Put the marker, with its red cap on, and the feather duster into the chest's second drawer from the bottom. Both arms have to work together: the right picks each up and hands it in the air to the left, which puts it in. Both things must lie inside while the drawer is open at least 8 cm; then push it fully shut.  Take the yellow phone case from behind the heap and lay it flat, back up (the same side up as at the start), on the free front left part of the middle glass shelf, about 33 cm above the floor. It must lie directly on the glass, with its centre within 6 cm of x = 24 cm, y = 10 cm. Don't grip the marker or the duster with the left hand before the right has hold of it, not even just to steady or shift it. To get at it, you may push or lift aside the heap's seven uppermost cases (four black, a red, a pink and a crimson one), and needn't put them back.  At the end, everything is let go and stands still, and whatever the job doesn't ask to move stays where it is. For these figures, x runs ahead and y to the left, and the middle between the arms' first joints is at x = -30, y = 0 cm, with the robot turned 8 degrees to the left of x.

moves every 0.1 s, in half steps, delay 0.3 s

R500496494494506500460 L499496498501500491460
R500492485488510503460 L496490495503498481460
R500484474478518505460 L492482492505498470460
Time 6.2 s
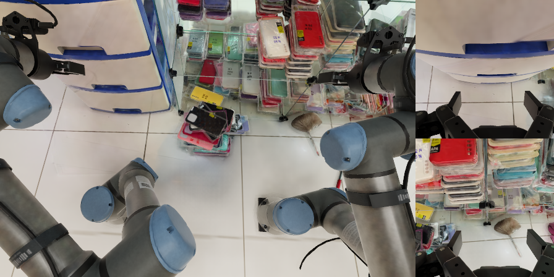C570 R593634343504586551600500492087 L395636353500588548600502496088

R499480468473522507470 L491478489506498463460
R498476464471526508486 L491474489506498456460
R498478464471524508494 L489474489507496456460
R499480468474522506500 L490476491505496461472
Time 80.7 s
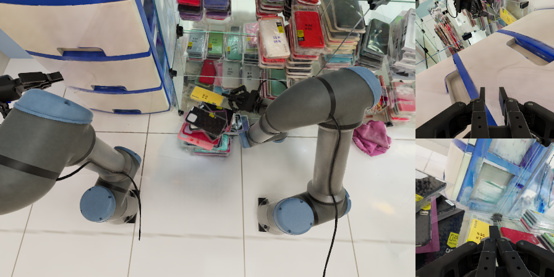C570 R516706375414525545532457584000 L380647357583526549457586528022

R495502504
R495502504497500499500
R495504504
R497502503496498500500
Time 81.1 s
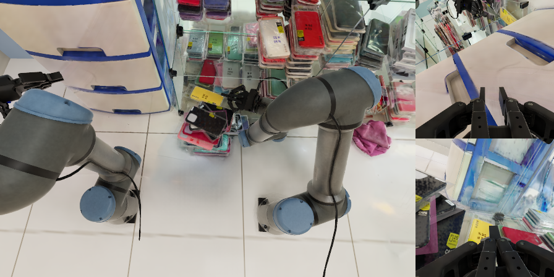C570 R515707376414526544531459586000 L380647357583526549457586528022

R497500503
R495502504496498500500
R495502504
R495502504
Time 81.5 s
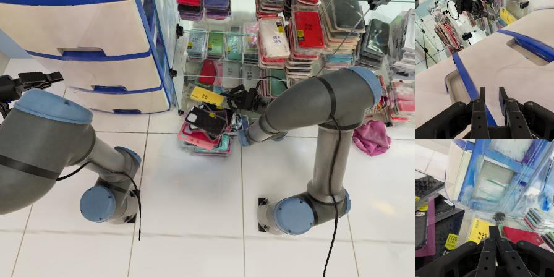C570 R515708376414527543531460586000 L380647357583526549457586528022

R494502502497500499500
R495502504
R495502504495498498500
R497500503
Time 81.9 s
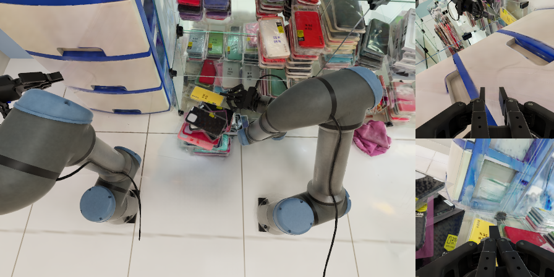C570 R514708377414528542530462587000 L380647357583526549457586528022

R496500502496498500500
R495502504
R495502504496500500500
R495502504497500497500
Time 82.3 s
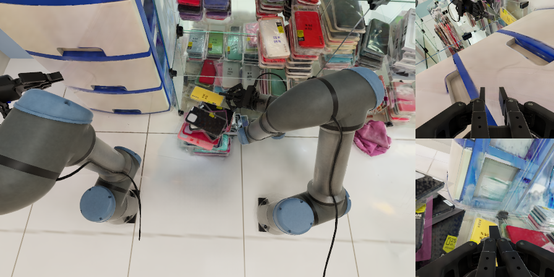C570 R513708377413530540529464589000 L380647357583526549457586528022

R494504502495498498500
R494502502
R495502504496498500500
R497504503
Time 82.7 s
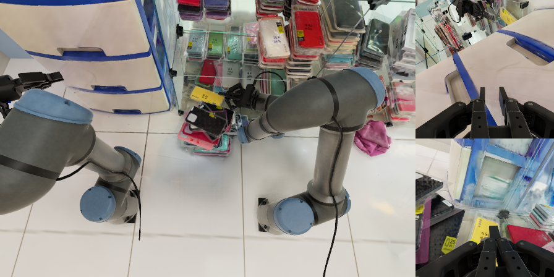C570 R512709378414532539528466590000 L380647357583526549457586528022

R497502503495500498500
R497500503
R495502504495498498500
R495502504
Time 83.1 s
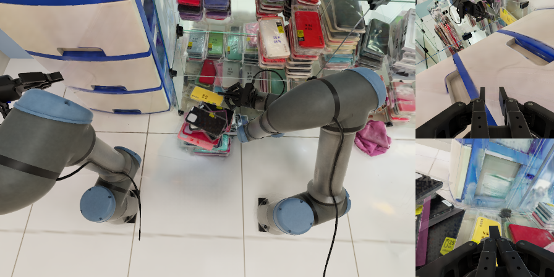C570 R512710378413533538527468591000 L380647357583526549457586528022

R495502504495498498500
R497502503496500500500
R495502504495498498500
R495502504
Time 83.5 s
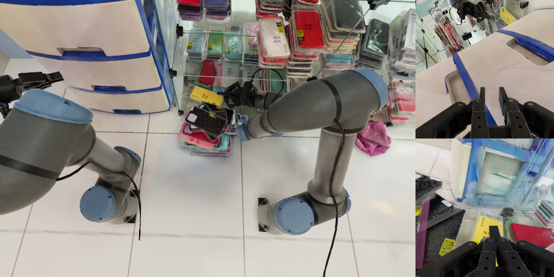C570 R511710379414535536526471592000 L380647357583526549457586528022

R495502504495498498500
R497502503
R497502503495498498500
R495502504496498500500
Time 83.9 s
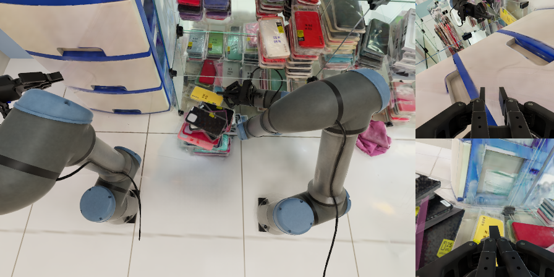C570 R510711379414537534525473593000 L380647357583526549457586528022

R495502504495498498500
R497502503
R497502503495498498500
R497502503
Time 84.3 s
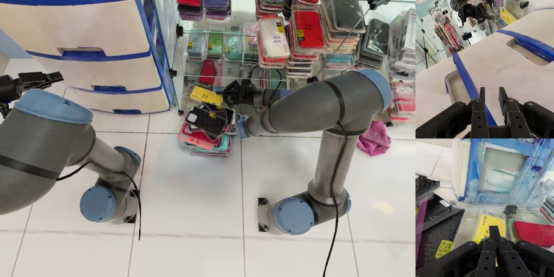C570 R510711380414539532524476594000 L380647357583526549457586528022

R497502503495498498500
R498502505
R498502505495498498500
R498502505
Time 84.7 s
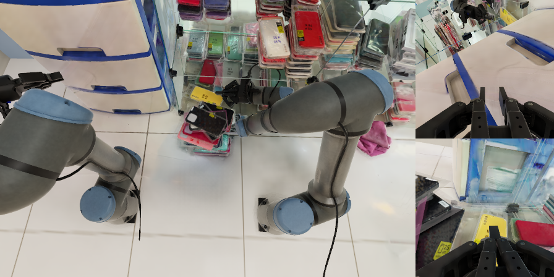C570 R509712380414541530523479595000 L380647357583526549457586528022

R497502503495496498500
R498502505
R498502505495498498500
R498502505
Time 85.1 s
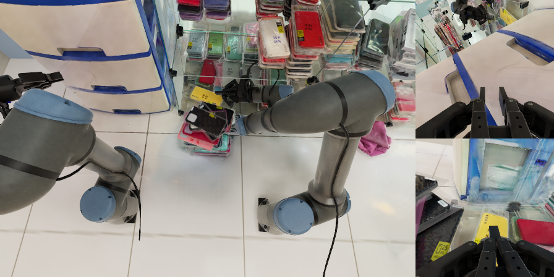C570 R509712381414542528522481596000 L380647357583526549457586528022

R497504503495498498500
R497502503
R497504503496498500500
R498502505496498500500
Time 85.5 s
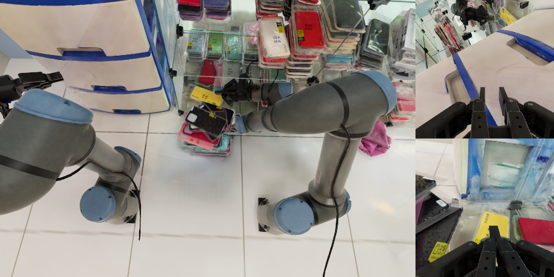C570 R509713382414544526520484597000 L380647357583526549457586528022

R498504505495498498500
R498504505
R498502505497498499500
R497502503497498499500
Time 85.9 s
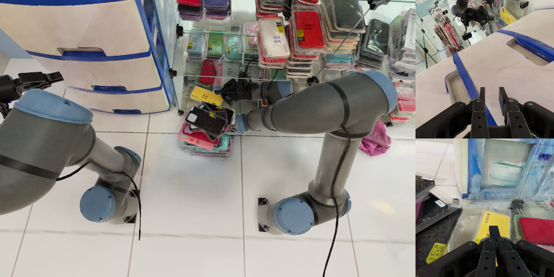C570 R508714382414546523519486597000 L380647357583526549457586528022

R497504503495498498500
R497504503
R498502505497498497500
R497502503
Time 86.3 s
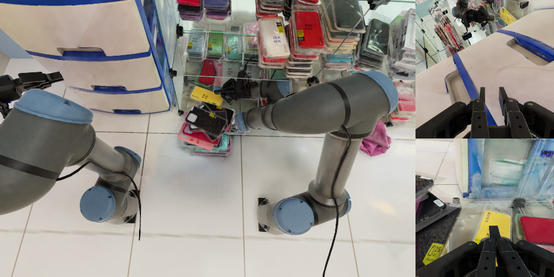C570 R508714383414547521518488598000 L380647357583526549457586528022

R497504503497498497500
R497502503
R498504505495498498500
R498502505
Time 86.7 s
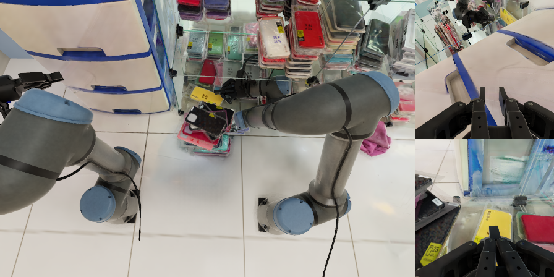C570 R508715383415549519516490598000 L380647357583526549457586528022

R497502503
R497502503499500498500
R497504503
R495506504497498497500
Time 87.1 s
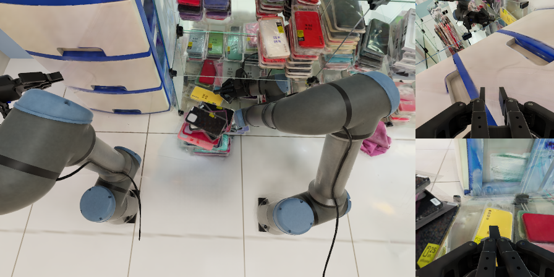C570 R507716384415550517515493599000 L380647357583526549457586528022

R497502503
R495504504497498497500
R497502503
R497502503497500497500
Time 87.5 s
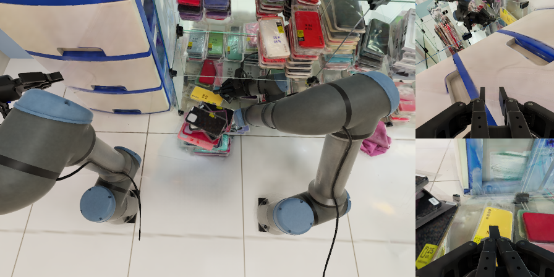C570 R507717384416551517515493599000 L380647357583526549457586528022

R497502503
R495502504
R495504504499500498500
R497506503
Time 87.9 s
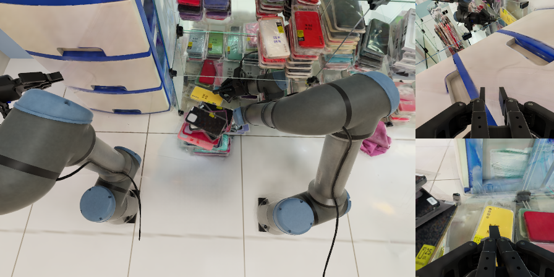C570 R506717385416553515514495599000 L380647357583526549457586528022

R497506503498500496500
R497504503498500496500
R497504503
R497502503497500499500
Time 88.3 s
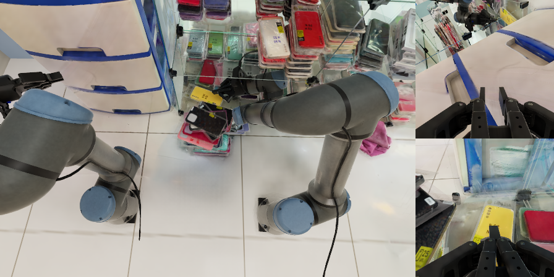C570 R506718385417554514514496599000 L380647357583526549457586528022

R495502504499500498500
R494504502
R494506502498500496500
R497504503
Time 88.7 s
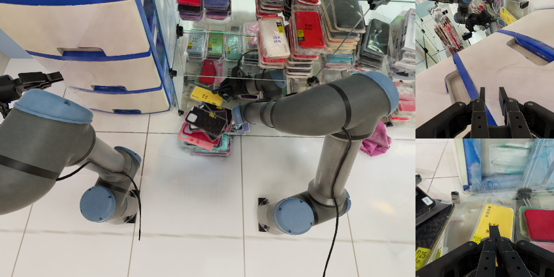C570 R506719385418555514514497599000 L380647357583526549457586528022

R497504503
R497502503499500498500
R495504504
R494506502498500496500
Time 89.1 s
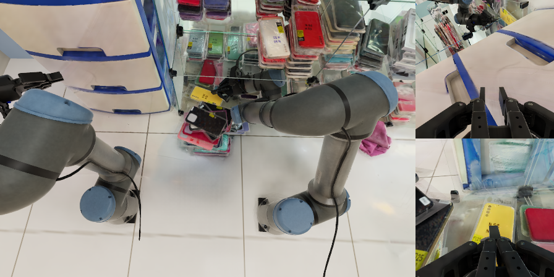C570 R505720386419557513514498599000 L380647357583526549457586528022

R494502502
R496504502498502496500
R497502503
R497504503498502496500
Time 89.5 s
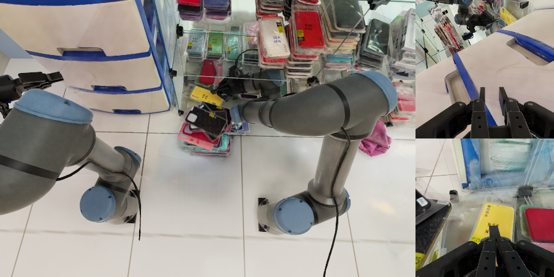C570 R504720386420558512514499599000 L380647357583526549457586528022

R496504502
R494504502
R495502504499500498500
R495502504
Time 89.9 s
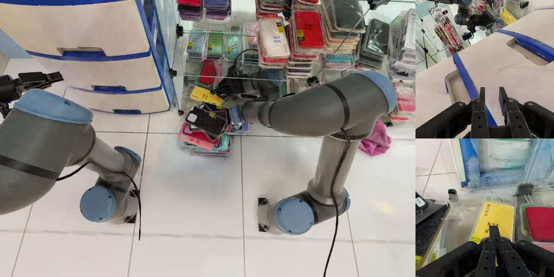C570 R504721386421559513515499599000 L380647357583526549457586528022

R496506502498502496500
R496504502
R494504502
R495502504499500498500
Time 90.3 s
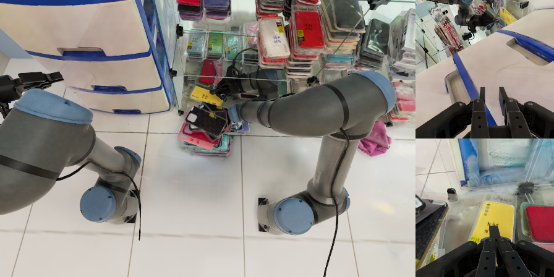C570 R503722387422561512515500599000 L380647357583526549457586528022

R494504502
R496504502498502496500
R496502502
R496502502
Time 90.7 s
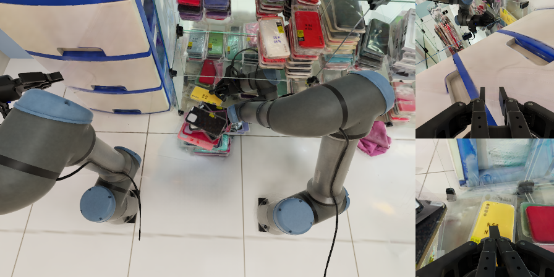C570 R502722387422562513516500599000 L380647357583526549457586528022

R494504502499500498500
R494504502
R495506504498502496500
R497504503
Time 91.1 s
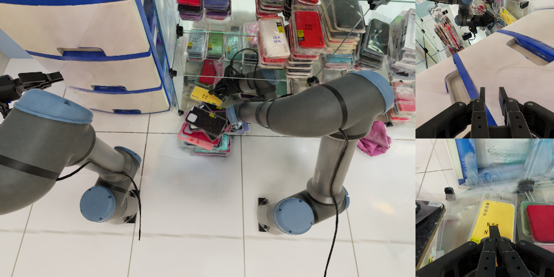C570 R502723387423563513517500599000 L380647357583526549457586528022

R494506502
R494504502499502498500
R494504502
R495504504
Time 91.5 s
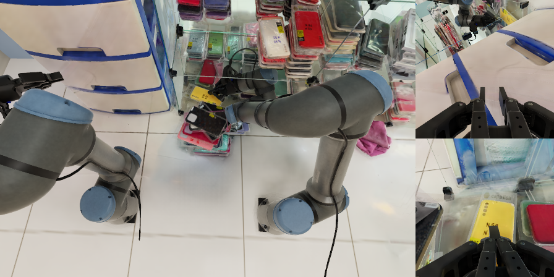C570 R501724387425564513518501598000 L380647357583526549457586528022

R494502502501502497500
R494504502
R496504502
R497502503499502498500
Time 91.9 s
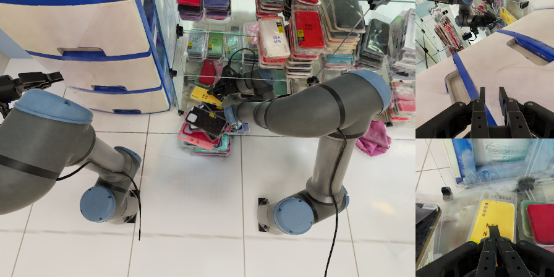C570 R500724388425565514519501598000 L380647357583526549457586528022

R494502502
R494504502
R494502502499500498500
R495502504
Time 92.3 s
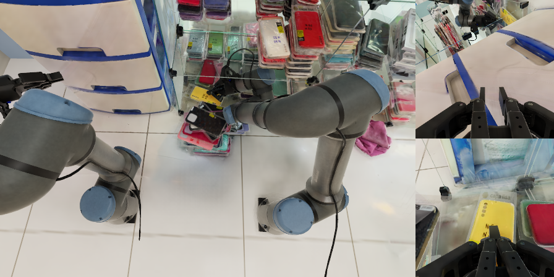C570 R500725388426566514520501598000 L380647357583526549457586528022

R494504502498502496500
R494502502
R494504502
R496502502501502497500
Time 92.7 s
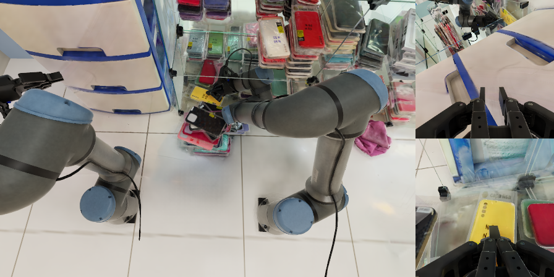C570 R499726388427567514520502598000 L380647357583526549457586528022

R494504502
R494504502
R494502502500502500500
R494502502
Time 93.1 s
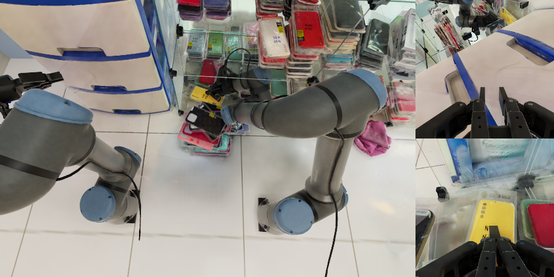C570 R498726389429568515522501598000 L380647357583526549457586528022

R494504502499504498500
R496506502
R496504502
R496504502499502498500
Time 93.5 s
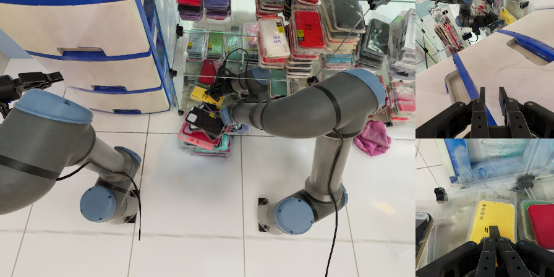C570 R497726389429569516523501597000 L380647357583526549457586528022

R494504502
R494504502500502496500
R494504502
R494504500
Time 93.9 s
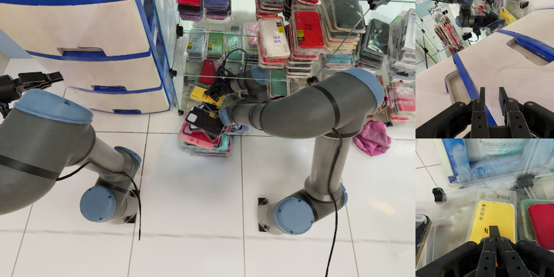C570 R497727389430570517524501597000 L380647357583526549457586528022

R494502502500502500500
R494502502
R494504502499504498500
R494504502
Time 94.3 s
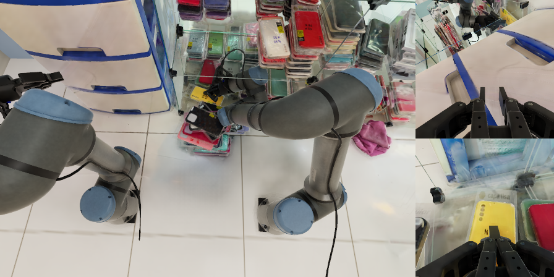C570 R496728389431571517525501597000 L380647357583526549457586528022

R494504502
R494502502499502498500
R494504502
R494504502
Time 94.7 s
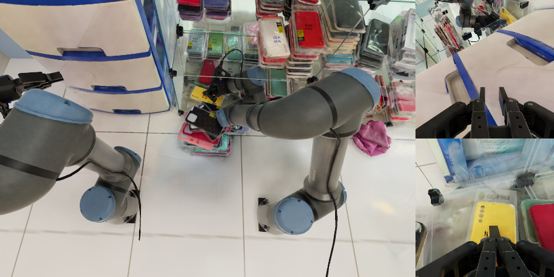C570 R495728389432571518527501596000 L380647357583526549457586528022

R494502502501502497500
R494504502
R494502502
R494500502500502500500
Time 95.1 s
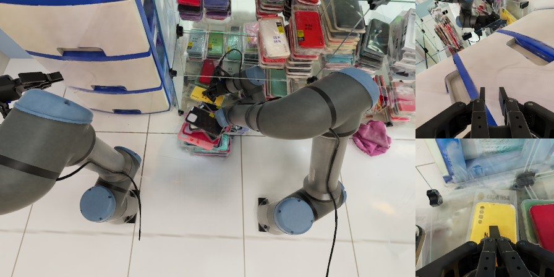C570 R494729390433572518528501596000 L380647357583526549457586528022

R494502502
R494504502499504498500
R494504502
R494502502
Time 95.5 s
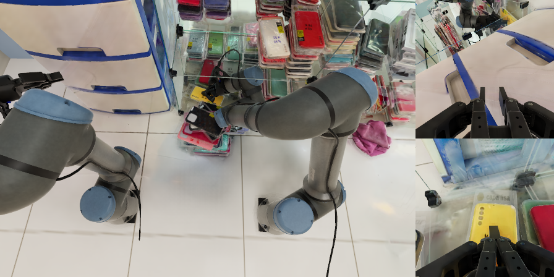C570 R493729390434573519529501596000 L380647357583526549457586528022

R497500503
hold
hold
hold
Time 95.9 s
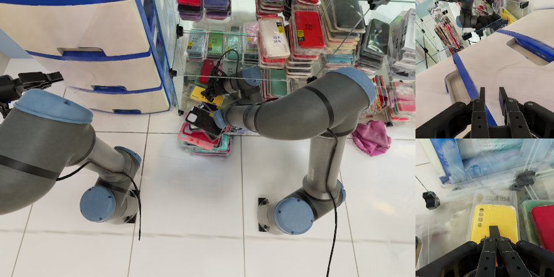C570 R493730390435573520530501595000 L380647357583526549457586528022

hold
R499504498501498497540
R499504498502496495540
R499506498502496495540
R498502501501498497540
R498502501499498498540
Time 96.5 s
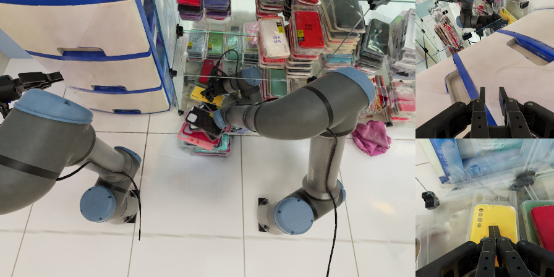C570 R492730390435574520530501595001 L380647357583526549457586528022

R498504501498498496540
R500506500498498496536
R500506500499498498523
R500504500499498498511
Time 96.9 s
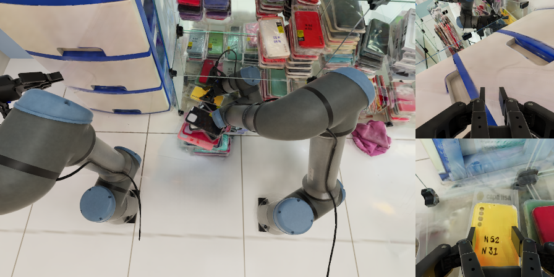C570 R492731390437575519528500596058 L380647357583526549457586528022

R500506500
R500506500498500496500
R500504500
R500504500500498496500
